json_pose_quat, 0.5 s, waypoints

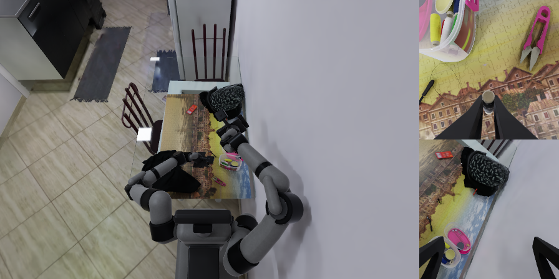R 454 -112 484, 80 0 -60, 37 -79 49, 89. L 427 0 63, -6 -59 -81, -96 26 -12, 11. Camera -142 -22 1352, 51 1 -86, 2 -100 0
{"right": {"position": [0.454, -0.112, 0.484], "rotation": [0.143, 0.846, 0.288, 0.426], "gripper": 0.089}, "left": {"position": [0.427, 0.000, 0.063], "rotation": [0.206, 0.562, -0.767, 0.231], "gripper": 0.011}}

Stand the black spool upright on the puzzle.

{"right": {"rotation": [0.142, 0.847, 0.288, 0.425]}, "left": {"position": [0.436, -0.019, 0.052], "rotation": [0.358, 0.595, -0.639, 0.332], "gripper": 0.007}}
